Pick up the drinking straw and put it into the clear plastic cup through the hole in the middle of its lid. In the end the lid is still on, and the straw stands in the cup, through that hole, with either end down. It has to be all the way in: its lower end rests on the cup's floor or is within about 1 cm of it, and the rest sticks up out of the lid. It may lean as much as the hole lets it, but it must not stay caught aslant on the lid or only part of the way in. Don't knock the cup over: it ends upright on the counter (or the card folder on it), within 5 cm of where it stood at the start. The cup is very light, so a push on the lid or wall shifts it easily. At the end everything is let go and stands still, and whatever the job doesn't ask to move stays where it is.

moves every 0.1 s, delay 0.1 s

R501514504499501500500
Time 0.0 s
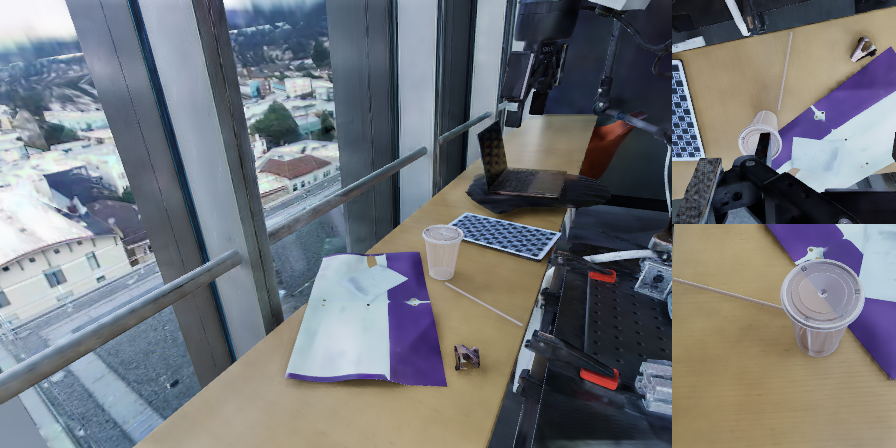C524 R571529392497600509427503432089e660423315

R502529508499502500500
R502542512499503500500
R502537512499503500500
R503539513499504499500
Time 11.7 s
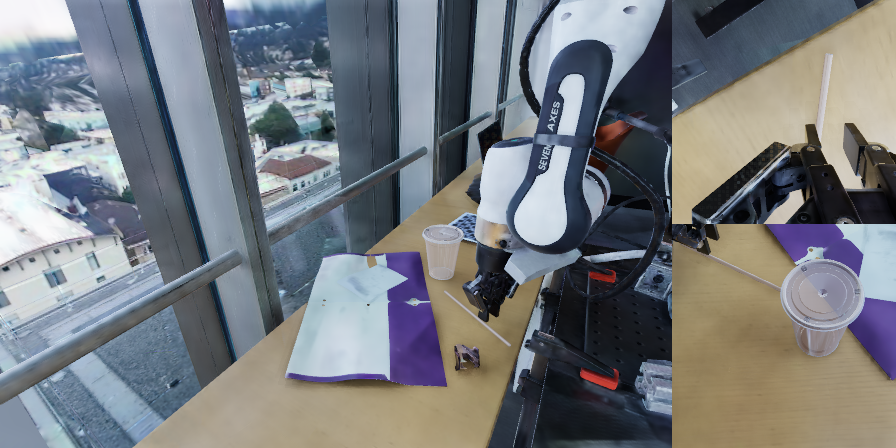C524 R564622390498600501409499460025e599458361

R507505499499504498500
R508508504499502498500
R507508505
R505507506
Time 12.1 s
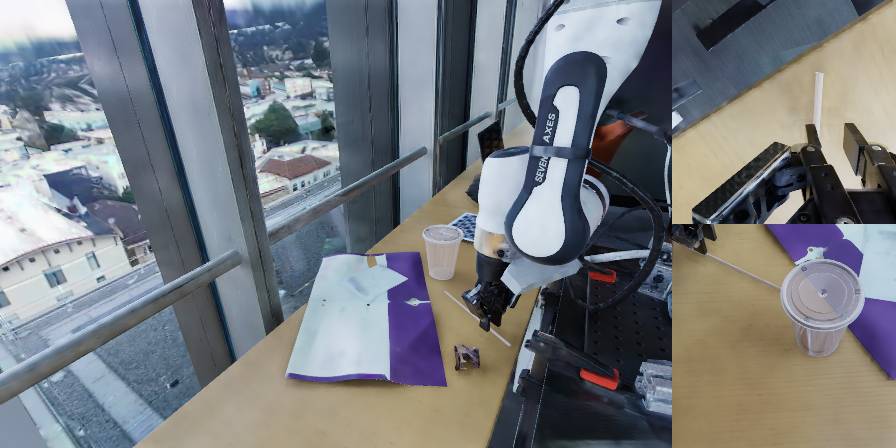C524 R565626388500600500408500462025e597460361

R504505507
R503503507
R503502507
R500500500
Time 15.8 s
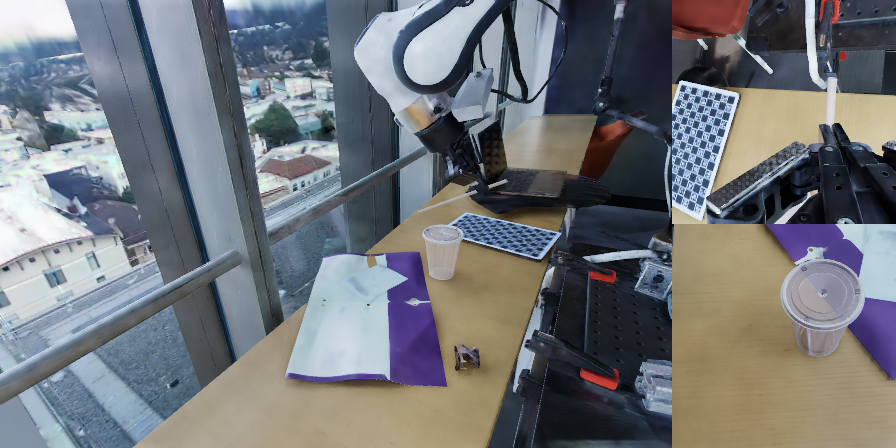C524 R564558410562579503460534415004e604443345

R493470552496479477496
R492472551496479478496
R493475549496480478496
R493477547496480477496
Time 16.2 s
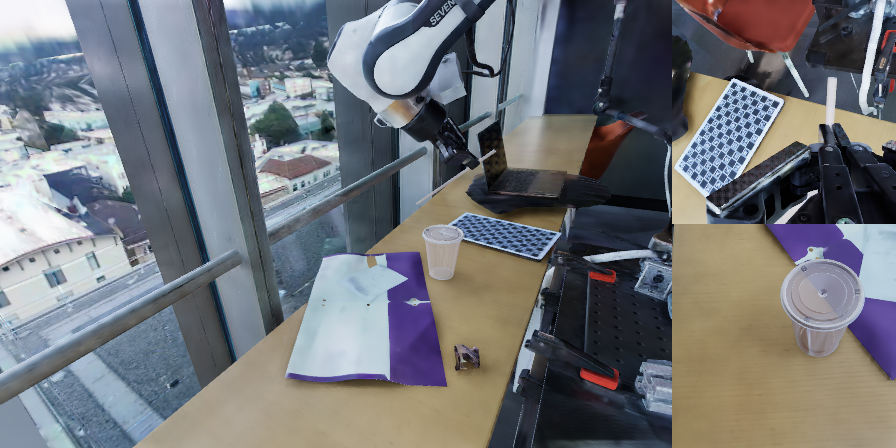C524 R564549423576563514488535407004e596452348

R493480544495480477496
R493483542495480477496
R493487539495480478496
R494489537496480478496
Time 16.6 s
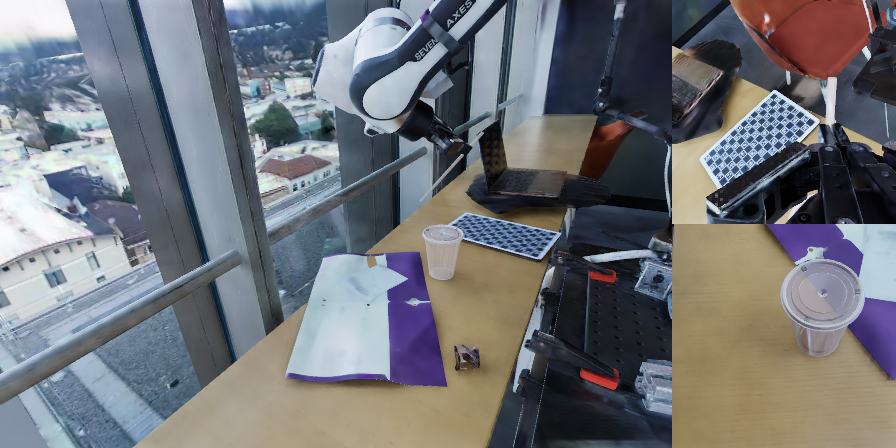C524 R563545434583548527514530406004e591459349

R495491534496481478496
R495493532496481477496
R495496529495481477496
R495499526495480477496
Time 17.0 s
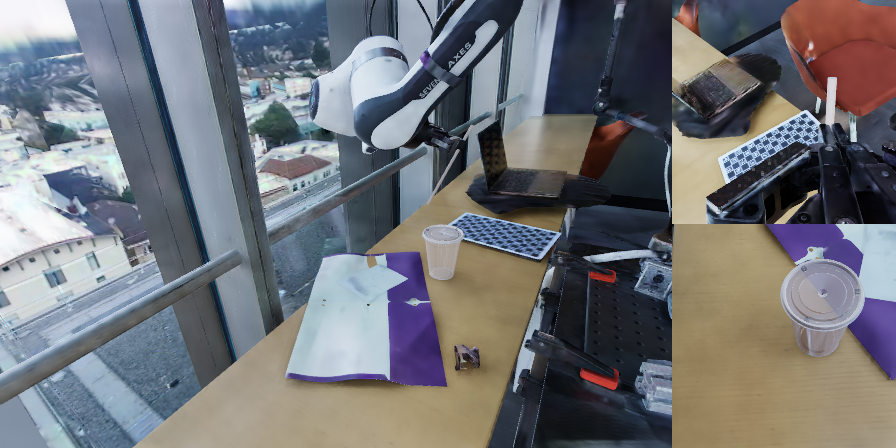C524 R563544441585532541536520409004e587464349

R495503523495480478496
R496506521495480478496
R496510519495481482496
R497513518496483485496
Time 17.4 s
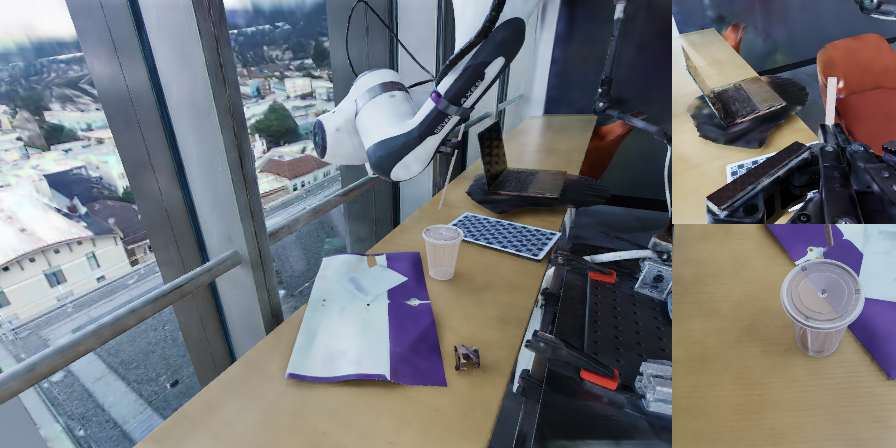C524 R563545445583518553552508415004e585467348

R497514516497488490496
R497514514497492494496
R496513512498495496496
R495511512498495498496
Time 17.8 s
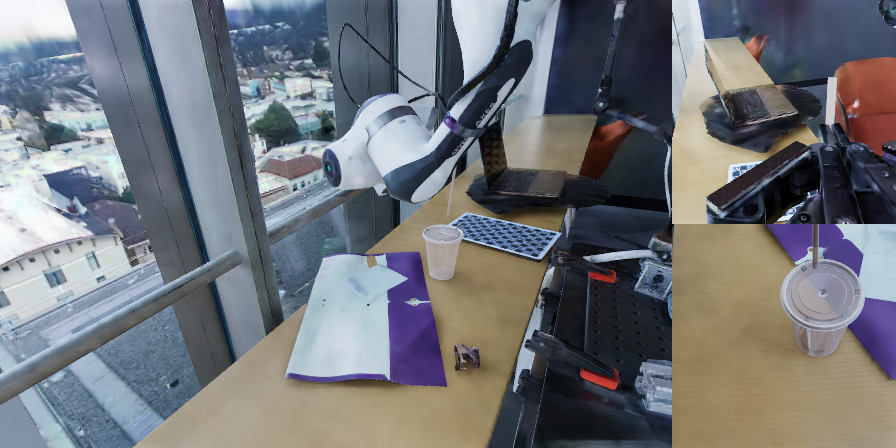C524 R563551446579512559560501420004e583469347

R494509512499496498496
R493509512499496499496
R493509512499496499496
R493510512500496499496
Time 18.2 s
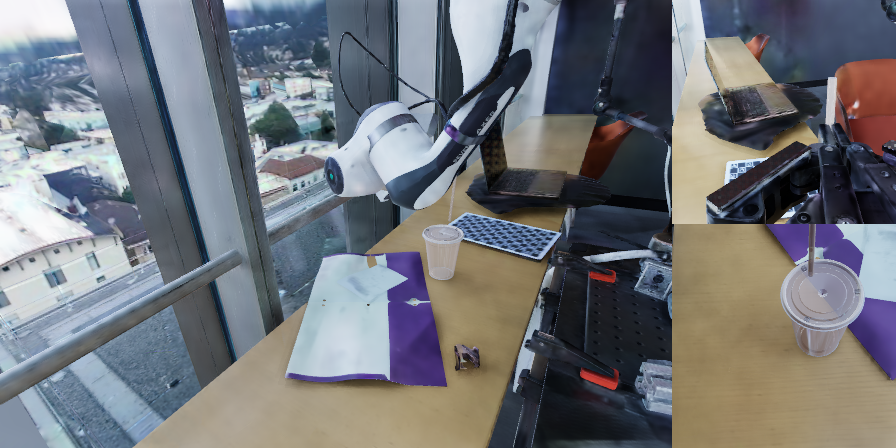C524 R564553446579512560560500420004e583471347

R493508512500496500496
R492506512500497500496
R492503512500497500496
R492502512500497500496
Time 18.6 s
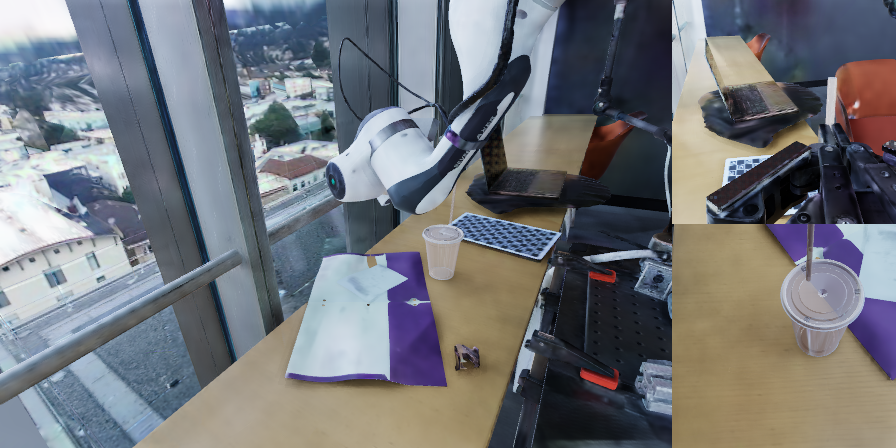C524 R564555446579511560561499421004e582472347

R493502512500497500496
R493502512500497500496
R494502511
R496502508
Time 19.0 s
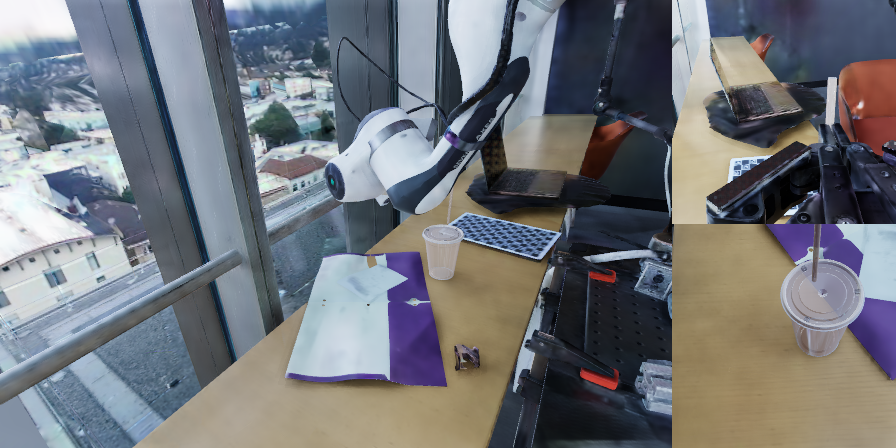C524 R563555448578511562562499422004e582472347

R498502504
R499501501
hold
R499500498
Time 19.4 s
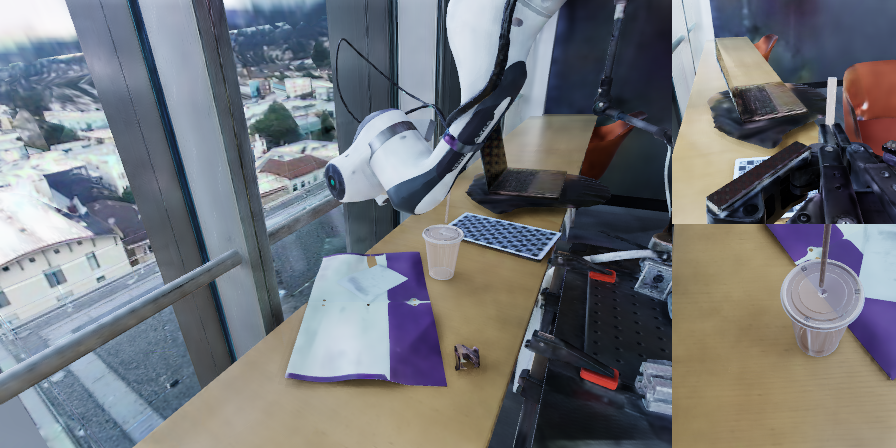C524 R562555450577511562563499422004e582473348

R499500498
hold
hold
hold
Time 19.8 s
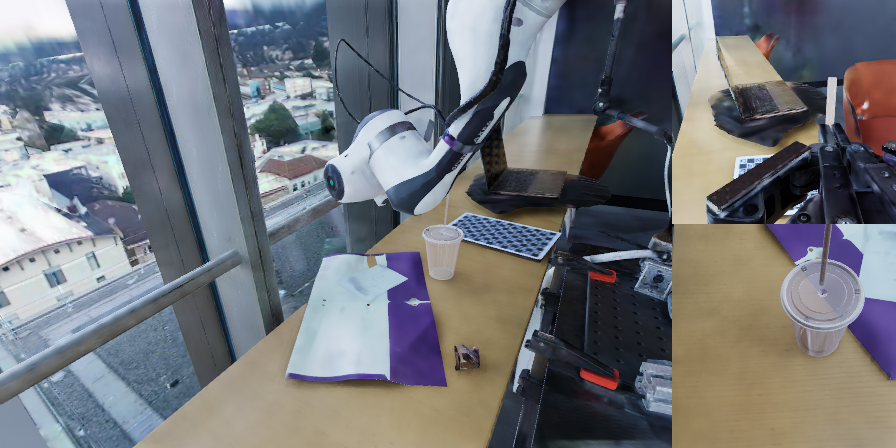C524 R562556450577512562563499422004e582474348

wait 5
R501503499
R501507500501501501496
R500511500
R500514501
R498515500
R497515499
R496514498
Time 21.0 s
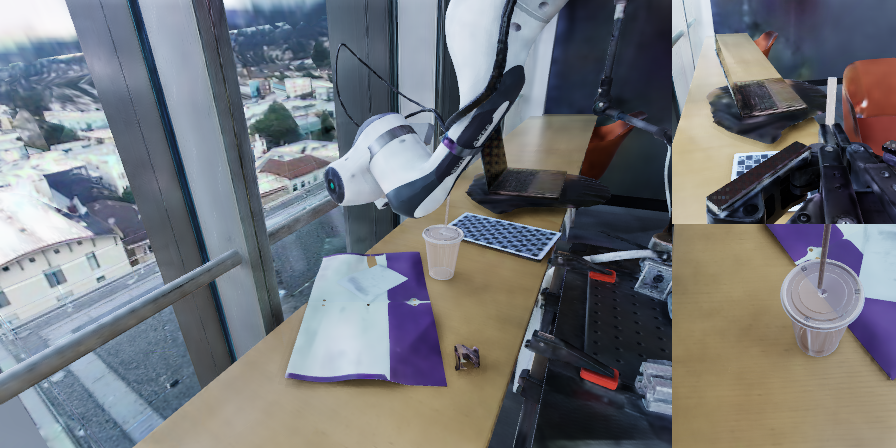C524 R562558450577512562563498422004e582475349

R496514497
R496513497
R497513496
R498515497
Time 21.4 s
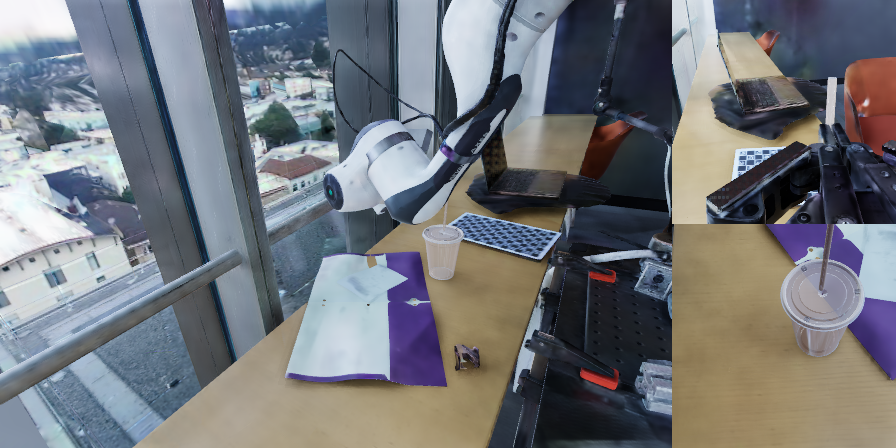C524 R560560449577512563564497423004e581477349

R500516497502502501496
R500522497502502502496
R501526497502502502496
R500536496502502502496
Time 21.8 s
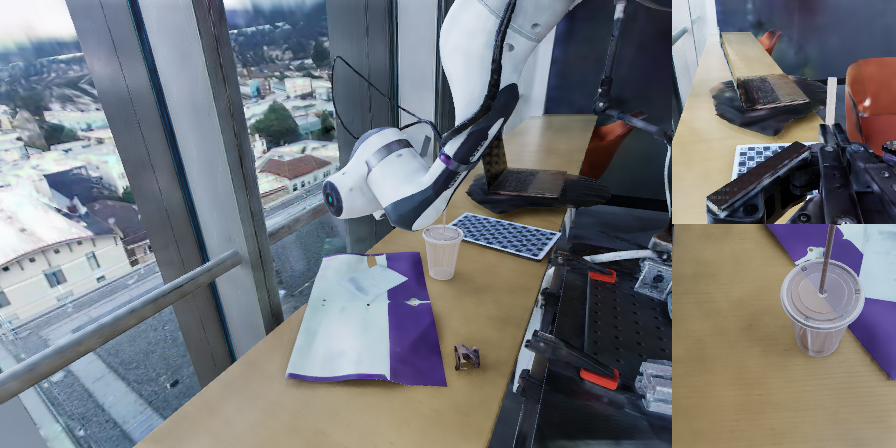C524 R560563449577511563564497423004e580479349

R499543496502502502496
R497547495502502503496
R497546496502503503496
R497542496502503503496
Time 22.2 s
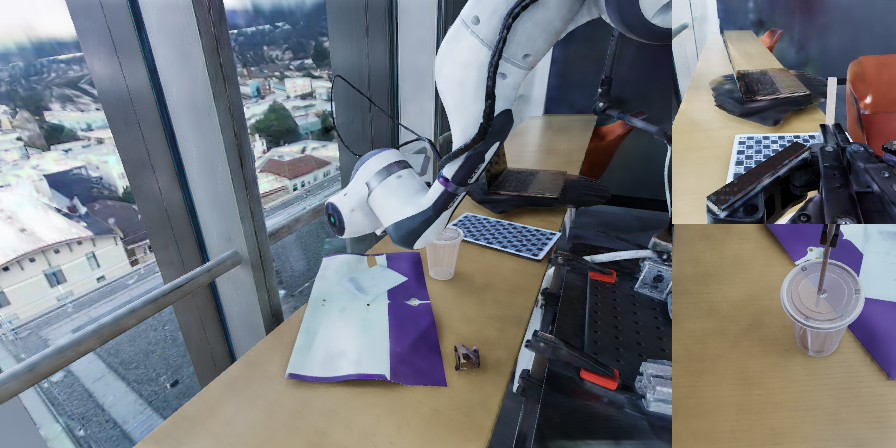C524 R559572448576510564564496424004e579486350

R498530497502503504496
R498526497502503504496
R499522496502503504496
R499521496502503504496
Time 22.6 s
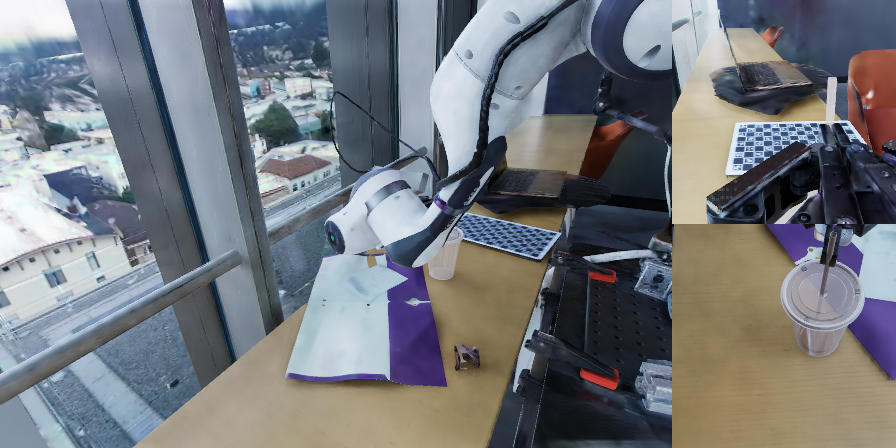C524 R558581448576511564565496424004e577493351

R500521495502503503496
R501519495502503503496
R501519495502503503496
R502518495502503503496
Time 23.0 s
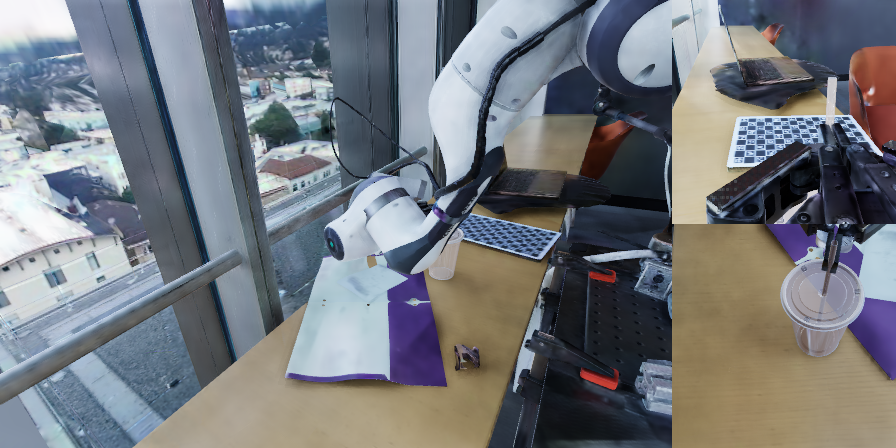C524 R558584448576511564565497424004e577497351

R502518495502503503496
R502516495502503503496
R502513495502503503496
R502510495502504503496
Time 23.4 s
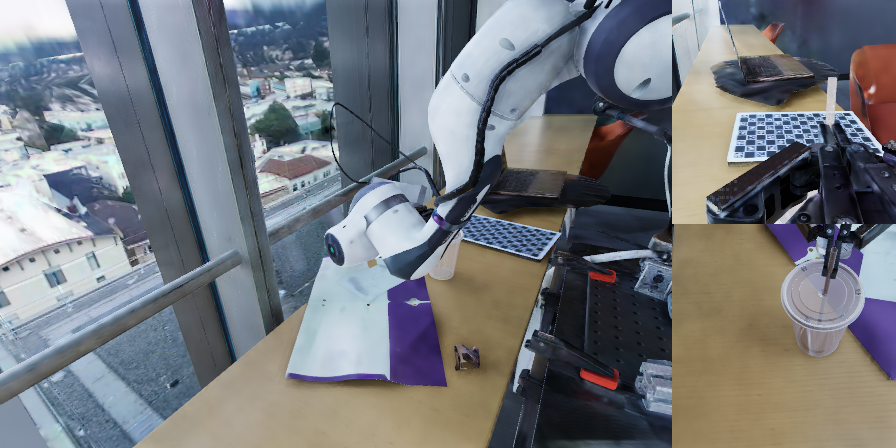C524 R557586448576511564565497424004e577499352

R502509494502504503496
R503508494502504503496
R503505495502503502496
R503502497
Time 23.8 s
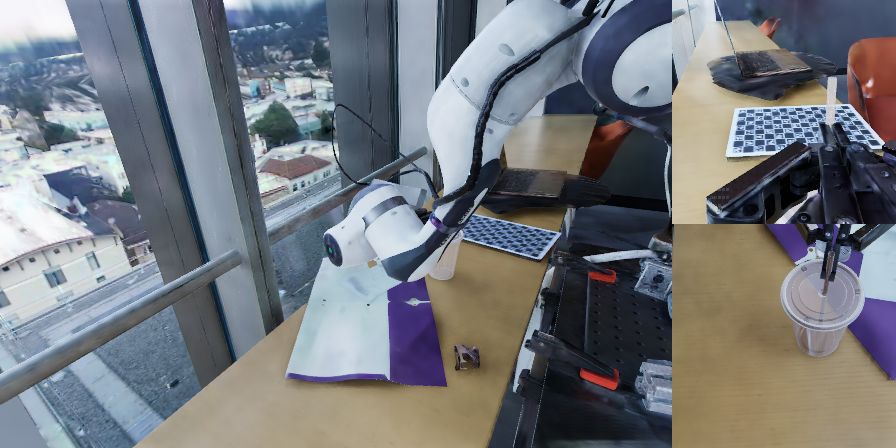C524 R557588447577513563563498423004e577500352

R502500498
R501498499
R500498500
R500497501
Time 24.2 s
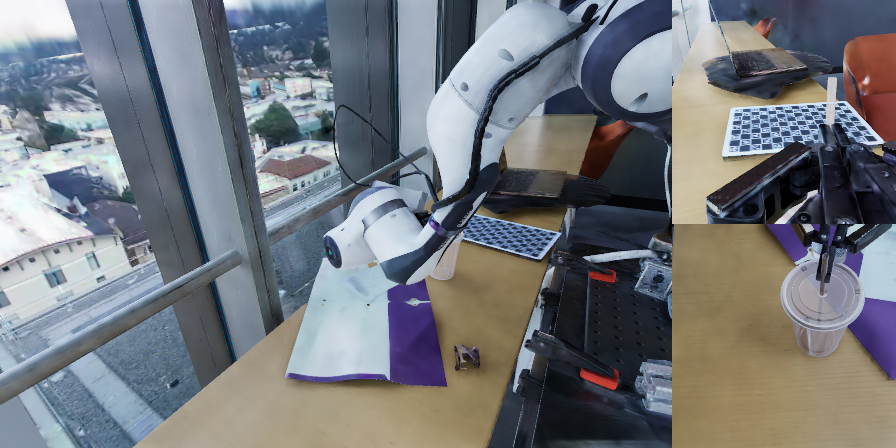C524 R558589447578512562562500422004e577501352

R500498500
hold
hold
hold
hold
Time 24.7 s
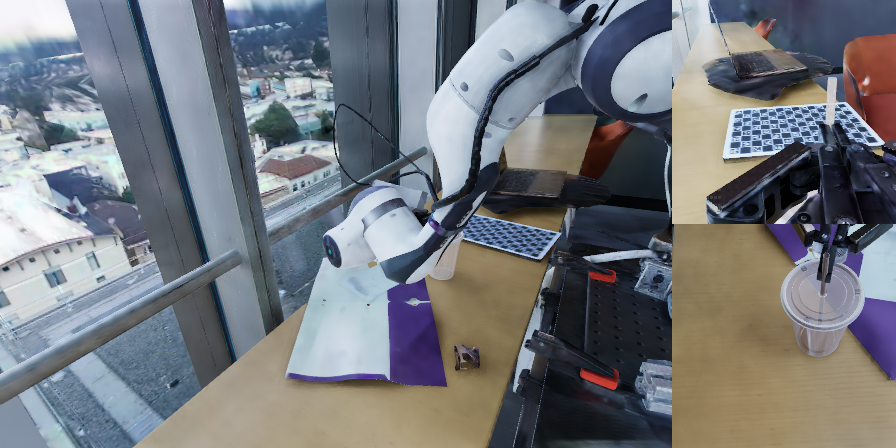C524 R558589447578512562562500422004e577501352

hold
hold
hold
hold
R501500500500500499527
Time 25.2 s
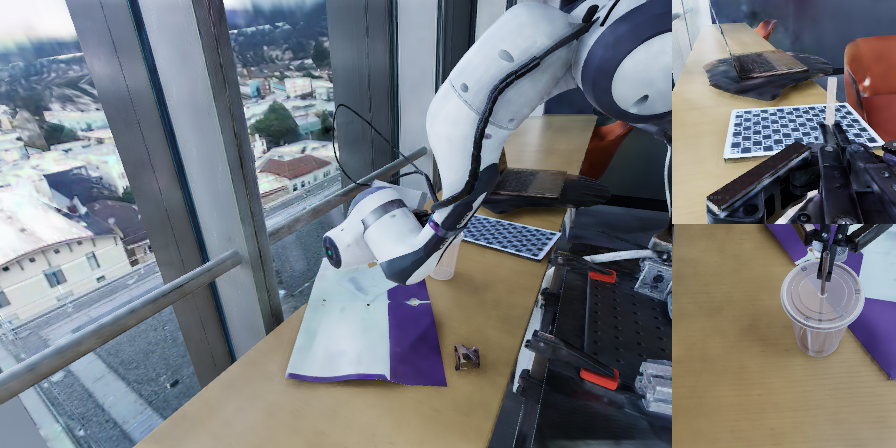C524 R558589447578512562562500422004e577502351

R501500500500500499527
R501500500500500500525
R500499500500499500515
R500499500500499500505
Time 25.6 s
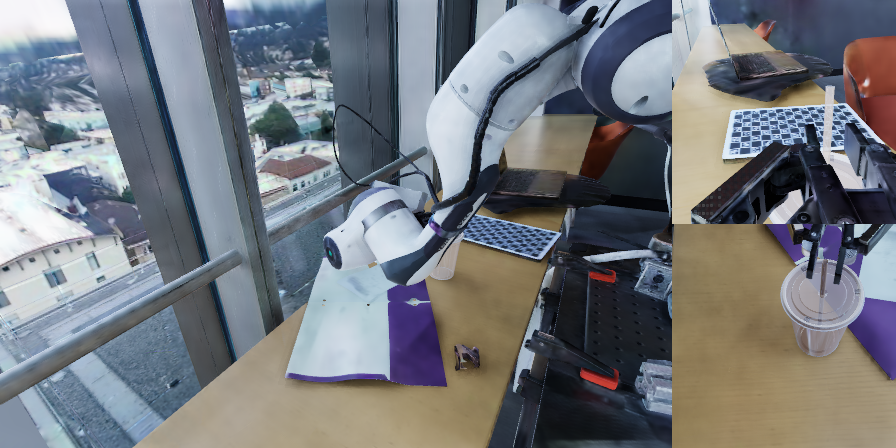C524 R558589447578511562562500422032e577502351

hold
hold
hold
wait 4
R488495492499500501540
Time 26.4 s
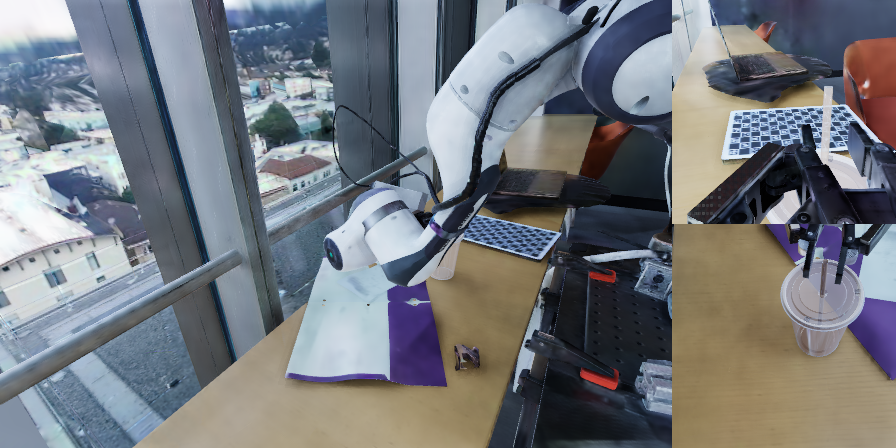C524 R558589447578511562562500422032e577502351

R476490483499500501540
R477491483499500500540
R476481479499501500540
R478473478498502499535
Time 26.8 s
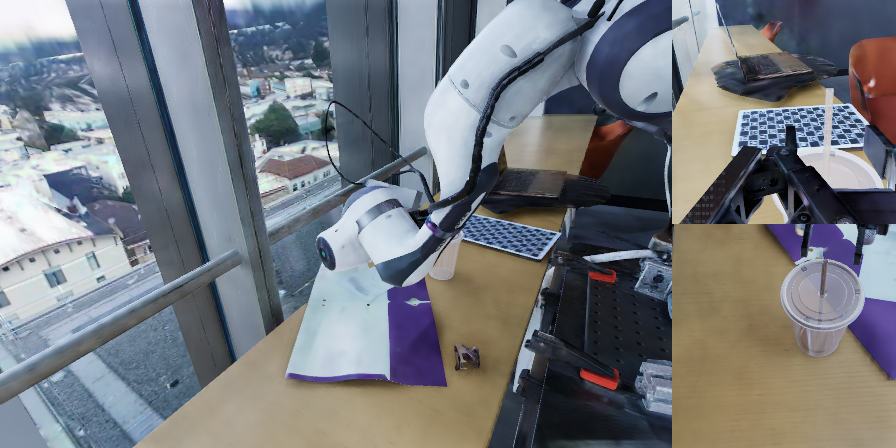C524 R552585443576511564565502424064e576500348

R483462482498503499525
R488455486497504499515
R495466490497504500505
R501481493496503499500
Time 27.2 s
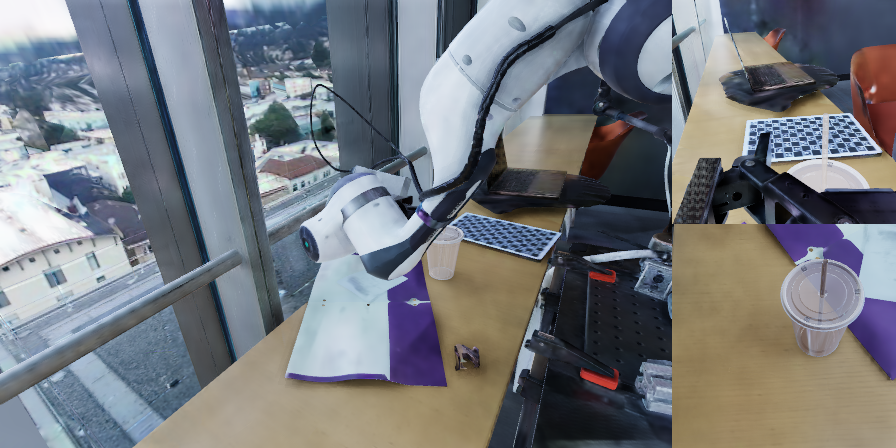C524 R547575440576510565565503424089e575496346

R505494494496503499500
R506501494497503498500
R505503494497503498500
R504503494497502499500
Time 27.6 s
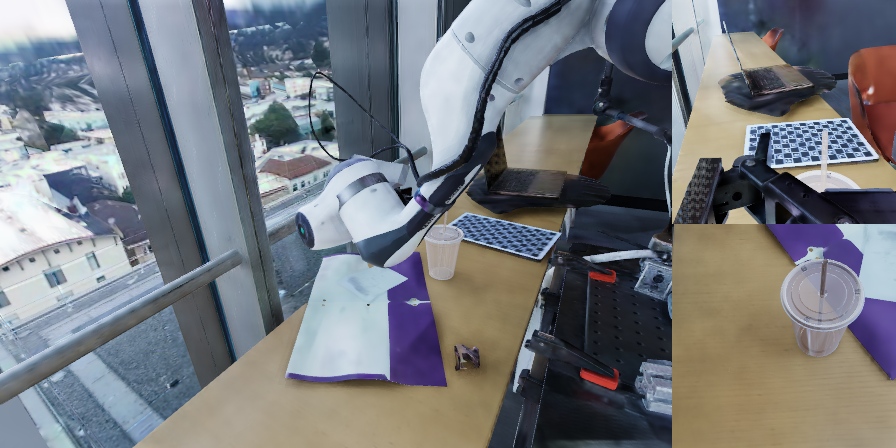C524 R547571440576511564564502423089e575493345

R502502495497502499500
R501501497
hold
hold
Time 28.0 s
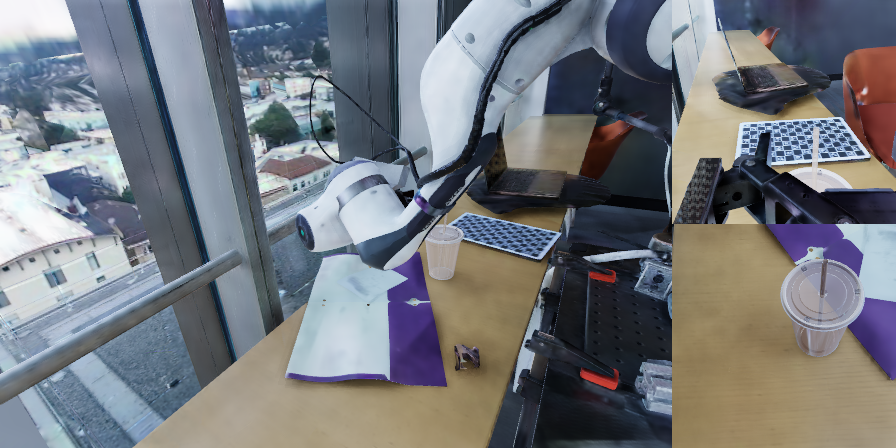C524 R548572438577511563563499422089e575493345

hold
hold
hold
hold
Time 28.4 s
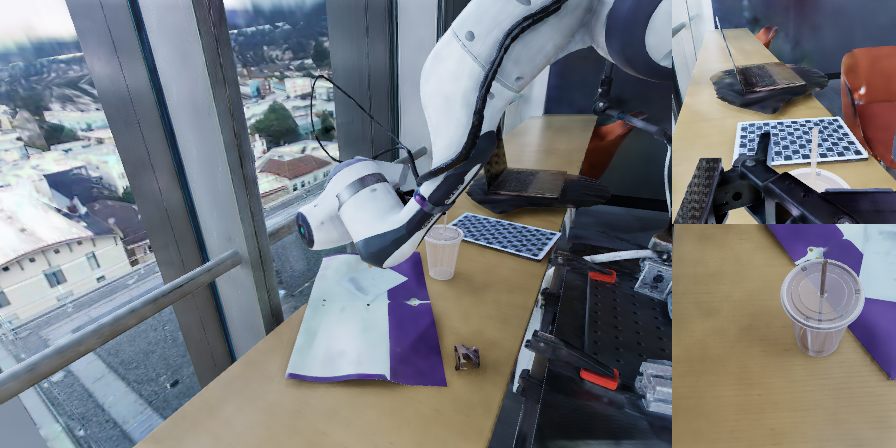C524 R548572438578512562563499422089e576492346

hold
hold
hold
hold
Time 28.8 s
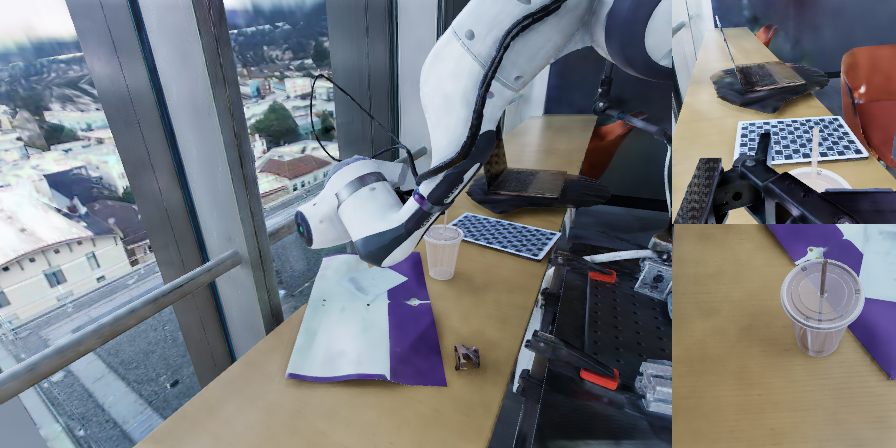C524 R547572438578512562563499422089e576492346

hold
hold
hold
hold
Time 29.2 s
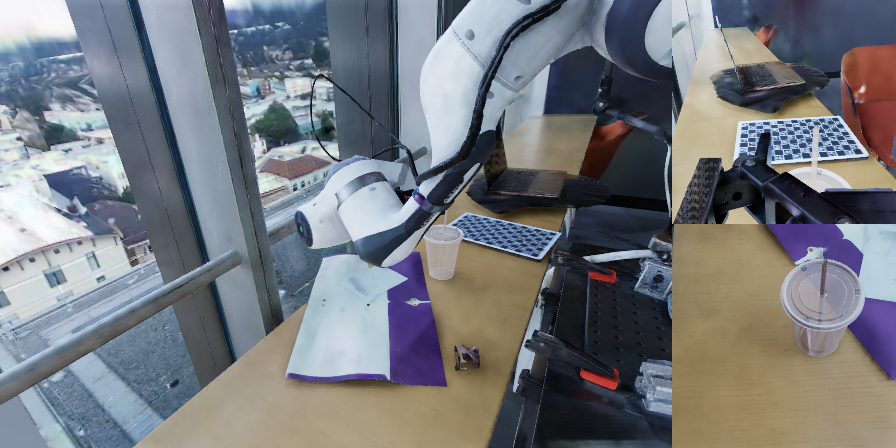C524 R547572438578512562563499422089e576492346

hold
hold
hold
hold
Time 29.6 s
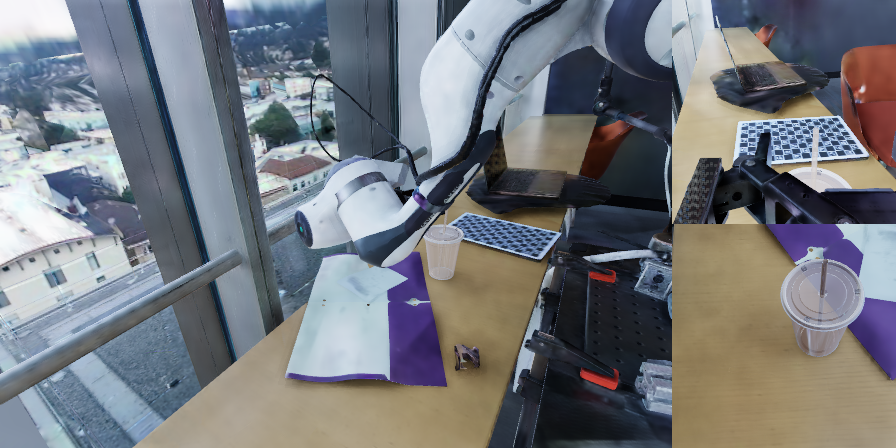C524 R547572438578512562563499422089e576492346

hold
hold
hold
hold
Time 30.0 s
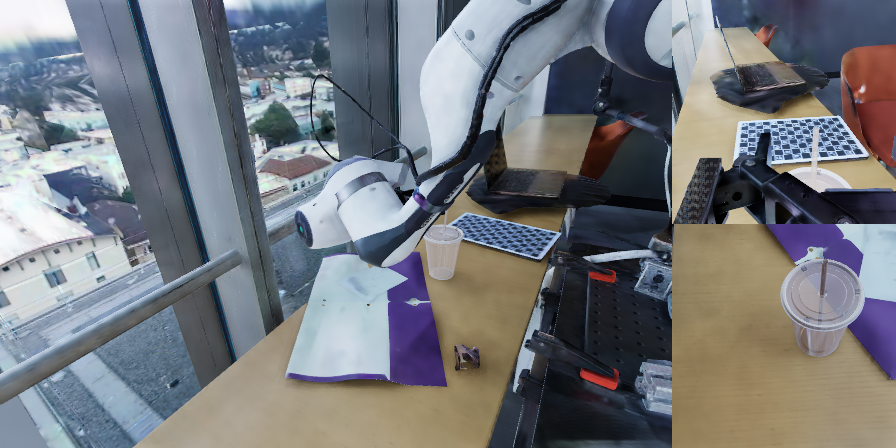C524 R547572438578512562563499422089e576492346

done
